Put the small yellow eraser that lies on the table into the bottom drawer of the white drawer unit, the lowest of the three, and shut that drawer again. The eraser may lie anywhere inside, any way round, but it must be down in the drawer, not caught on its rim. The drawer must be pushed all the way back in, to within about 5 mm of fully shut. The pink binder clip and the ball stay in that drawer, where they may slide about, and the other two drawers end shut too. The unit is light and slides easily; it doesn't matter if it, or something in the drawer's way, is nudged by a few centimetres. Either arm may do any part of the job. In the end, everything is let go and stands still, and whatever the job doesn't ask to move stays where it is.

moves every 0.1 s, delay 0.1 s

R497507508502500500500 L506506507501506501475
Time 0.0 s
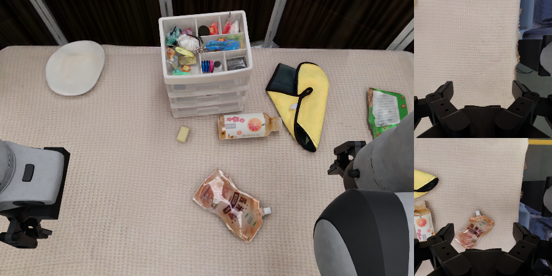C568 R555628274500600500502500400085e556544156 L432633273499600496500496400085e430543159

R494514515503500500500 L512512514501512501475
R489524524504499500500 L518518519501518502479
R485534529505499500500 L521524522500520503488
R484536530504500501500 L519526521499520503500
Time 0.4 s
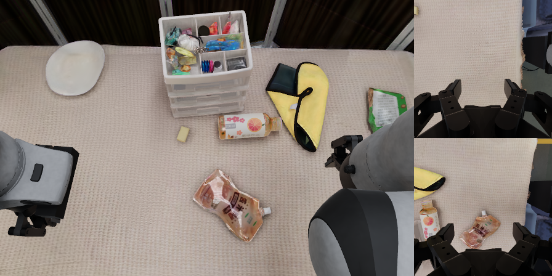C568 R554630280501600506503506400085e556543159 L436634277498600499488499401060e430542162

R483539531504501501500 L518526521499519504500
R483539533504501502500 L516525522499519504500
R482539534504501502500 L516524523500520503500
R481540535504501502500 L517523524500520503500
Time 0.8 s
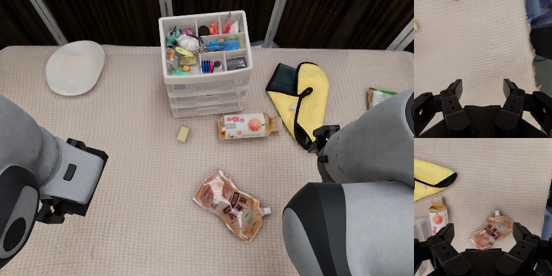C568 R550639290501599513505513401085e556539169 L441641283495600501470500405060e429539169

R481541535505501502500 L518522525500520503500
R481541535505501502500 L518522525500520504500
R481541535505501502500 L519522525499520504500
R481541536505501502500 L519523525499520504500
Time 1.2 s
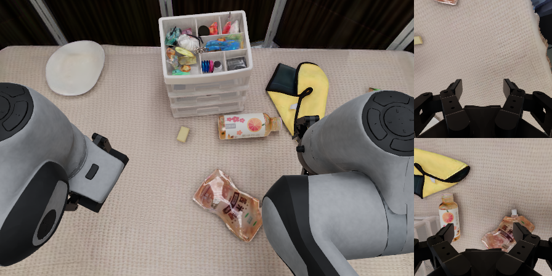C568 R545649300500598520505520402085e555536182 L446646289493600505453501412060e430537177

R481541537505501501500 L519523525499520503500
R481540538505501501500 L519524525500520503500
R482540540505500501500 L518524525500520503500
R484541541505500500500 L518524525500519503500
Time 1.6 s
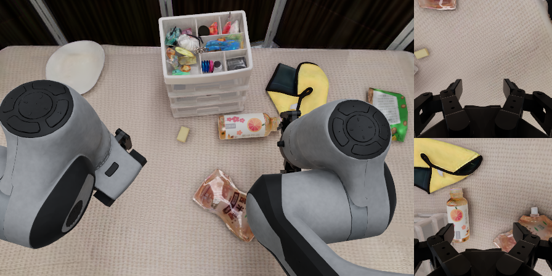C568 R540658309498596528505528404085e554536197 L451651295492599508437501422060e431536186

R486542542505500500500 L519524526500520504500
R486543542505501500500 L520525526500520504500
R487541541505501501500 L520525526500520503500
R487542540505501501500 L522526527500521503500
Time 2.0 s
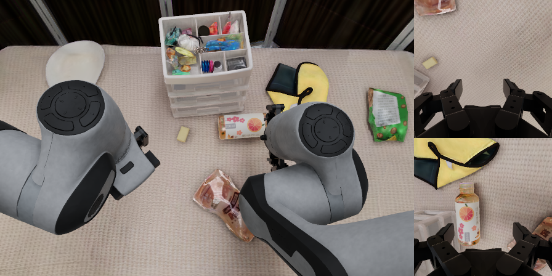C568 R535668319499594534506534406085e553538213 L456656301491599511424500435060e433536195

R488543540505501501500 L522528528500522503500
R491538534504501501500 L519525525499519503500
R490536531503500501500 L522527527500521504500
R490533528503500501500 L524529530500523504500
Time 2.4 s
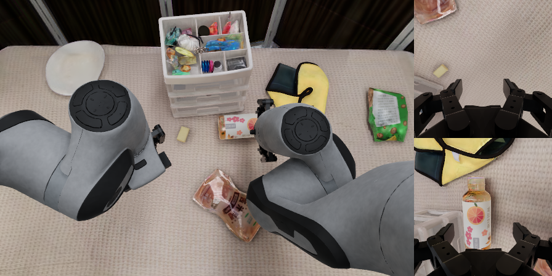C568 R533677328498592539506539408085e551543227 L462661307491599514413499451060e435536205

R492524521 L527532533501526504500
R495518515 L529535535501528504500
R498512509 L528536534501528504500
R500507507 L527537534500528504500
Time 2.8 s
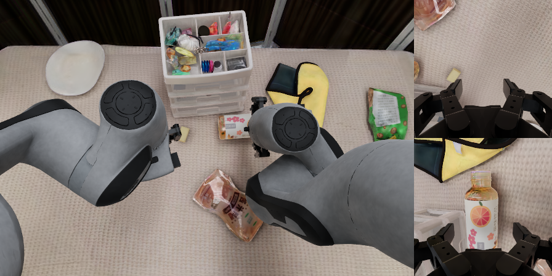C568 R531682332497591540506540409085e549547234 L469668315492598519403497474060e438539215

R501506505 L527538533500528504500
R500506504 L526538532501527504500
R500506503 L520531525501520503500
R499505502 L518530522500518503500
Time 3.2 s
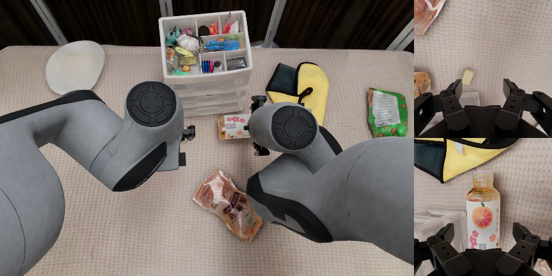C568 R531682333497591541506541409085e549548235 L476676322494597523400494499060e441543226

R499504501 L515526519500517502500
L513524518501517502500
L512522516501514502500
L510520513500512502500
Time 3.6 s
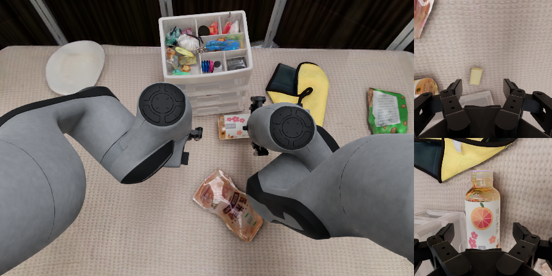C568 R531684333497591541506541409085e548548236 L479681326495597525401492513060e443547233

R500498500 L508518512500511502500
R501498499 L508517511500510501500
L508516511501509501500
L507516510500509501500
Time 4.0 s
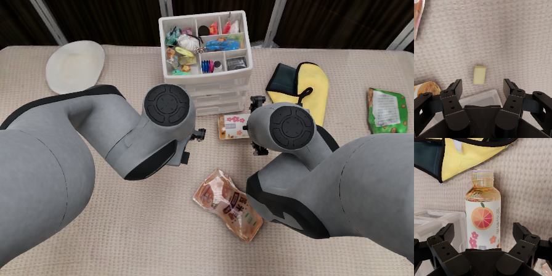C568 R531683333497591541506541409085e548549236 L481683328496597525403491522060e443549236

L507516510500508501500
L505514508500507501500
L504512507500505501500
L503510505500503500500
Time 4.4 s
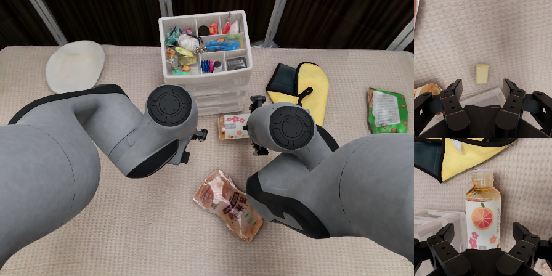C568 R531683333497591541506541409085e548549236 L482685329497597526404490527060e444550238

L502509505
L502508504
L502508504
L501508504
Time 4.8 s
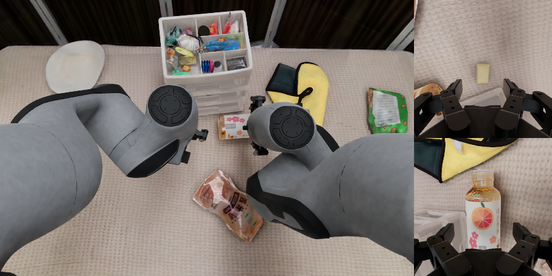C568 R531683334497591541506541409085e548549236 L483686330497597526404490528060e444551239

L501506503
L500504502
L499501501
R501500498
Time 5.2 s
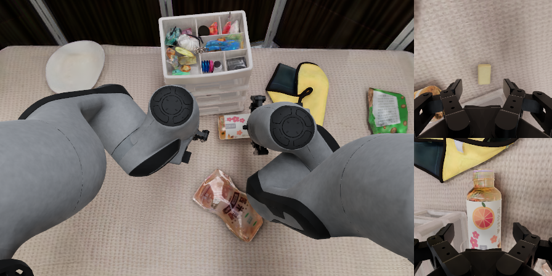C568 R531683334497591541505541409085e548548236 L483688331498597526405490529060e444552240

L499498500
L499498500
L499498499
L499498499
L499498498
L500498498
L500498498
L500498498
R498507503 L499507501500502501500
R497514506 L499515505500504502500
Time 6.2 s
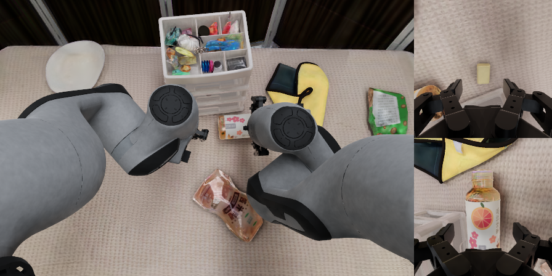C568 R531683333497591541505541409085e548548236 L483688331498597526405490529060e444553241

R497520509 L499521507500504501500
R496526512 L499526509500504501500
R495528516 L500528510
R495528519 L501528511
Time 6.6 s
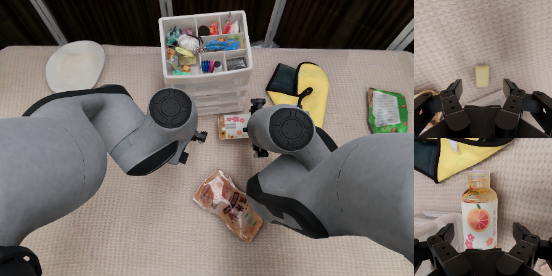C568 R531687333497592539506539408085e547550238 L482692332497596526406489533060e445554243

R495523518 L503522509
R496521518 L504519509
R496518517 L504517508
R496517517 L504516508
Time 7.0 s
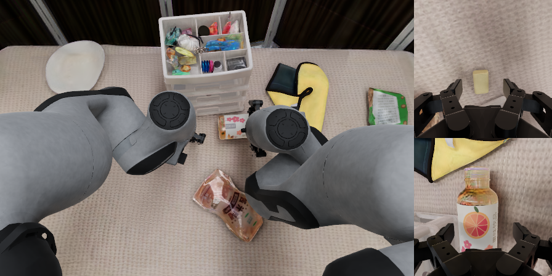C568 R531691335497592539507539408085e546553242 L481697333498597526407489534060e445557247

R496514515 L504513507
R496515515 L504511506
R496515515 L504508506
R496516515 L503506505
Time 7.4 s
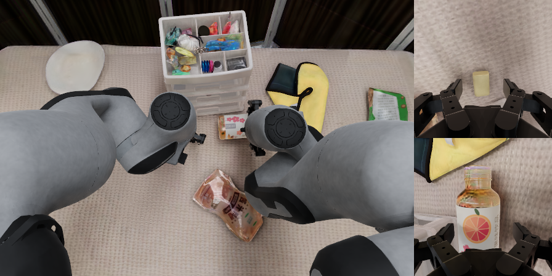C568 R531693336497592539507539408085e545555244 L482699333498597526407489534060e446559248

R496516514 L503506505
R496513513 L503506504
R496511512 L503506503
R496508512 L503505502
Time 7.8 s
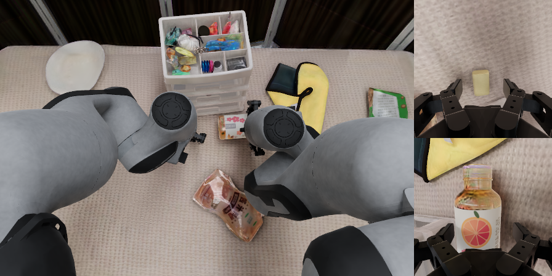C568 R530696337497592539508539408085e545556246 L482700334497597526407488534060e447560249

R496507511 L502503501
R496507511
R496507510
R497507509 L498498500
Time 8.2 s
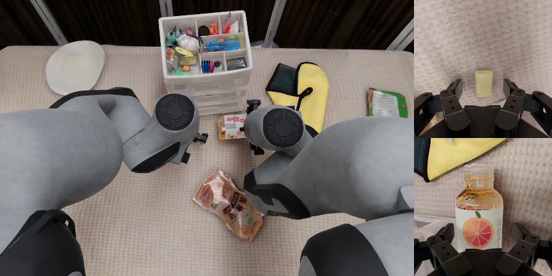C568 R530696338497592540507540409085e544557247 L483701335497596526406488533060e447561249

R498506507 L499498500
R499504504 L499498499
R500501502 L500498499
L499498499
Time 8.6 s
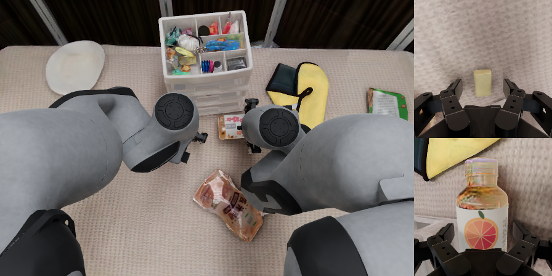C568 R529698340497591541506541409085e542559249 L482701335497596526406488533060e447561249

R501497499 L499498499
R501497498 L499498499
R501498498 L500498499
R500498498 L499498499
R500498498 L499498499
R500498498 L499498499
R500498498 L499498499
R500498498 L499498499
R500498498
R500498498
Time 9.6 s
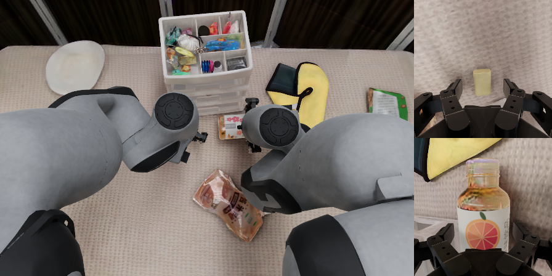C568 R529698340497591541506541409085e542559249 L482700335497596527406488533060e447560249

R500498498 L500500498
R501499497 L500501497
R501500497 L500501497
R501500497 L500501497
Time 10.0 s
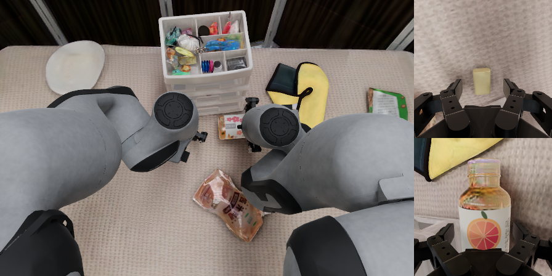C568 R529697340497591541505541409085e542559248 L482700335497596527406488533060e447560249

L499501498
L499500498
hold
hold
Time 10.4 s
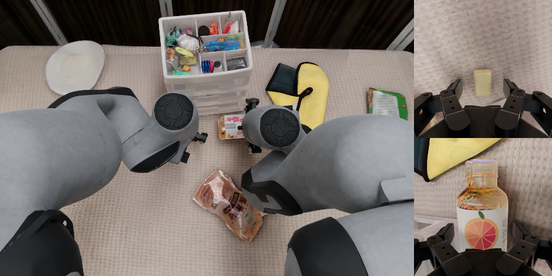C568 R529697339497591541505541409085e542559248 L482700335497596526406489533060e447560249

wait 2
R500501500500500499460 L500499500500500500460
R500501500500500499460 L500500500500500500460
R500501500500500499460 L500500500500500500460
R500501501500500499460 L500501500500500500460
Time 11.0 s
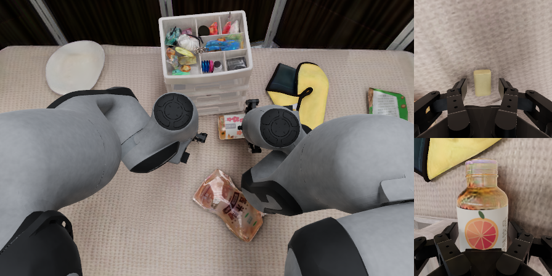C568 R529697339497591541505541409065e542559248 L482700335497596526406489533038e447560249

R500501500500500499460 L500501500500500500462
R500502500499500499460 L500500500500500500471
R500503500499500499460 L500501500500500500475
R500503500499500500460 L500501500500500500475
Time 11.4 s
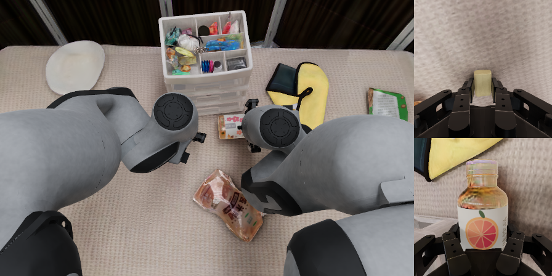C568 R529697340497591541505541409058e542559248 L482700334497596526406489533025e447560249

R500502500 L500501500500500500475
R500502500
R500502500
R500502500
R500502500
R504502499 L500494500
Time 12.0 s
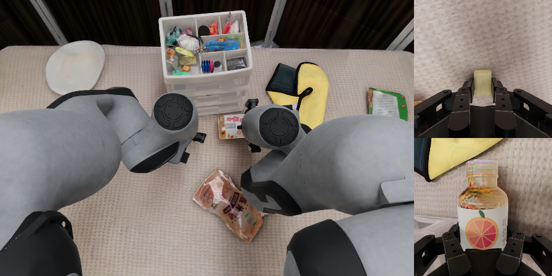C568 R529697340498591541506541409058e542559248 L482700334497596526406489533025e447560249

R507502498500498500490 L500488500
R510503497 L501478497500496498490
R513503496 L501469493500492497490
R516503495500497500490 L494462490500486494490
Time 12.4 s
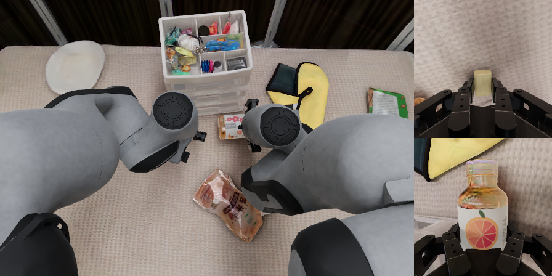C568 R530697340497591540506540409058e544558248 L483697335499596527406490532025e446558247

R518503494 L487459487500482493490
R520503492 L473464489500479491490
R521503491500497500490 L463470491500478491490
R518503491 L467480493500482492490
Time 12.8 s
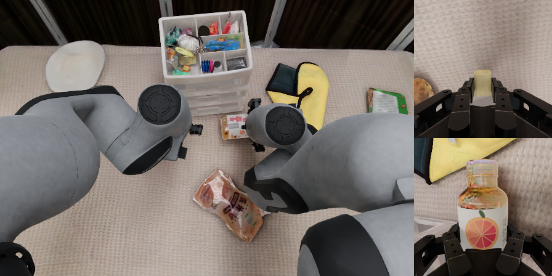C568 R532697340497592540508540409058e546558248 L478687333501596528401496517025e442552241

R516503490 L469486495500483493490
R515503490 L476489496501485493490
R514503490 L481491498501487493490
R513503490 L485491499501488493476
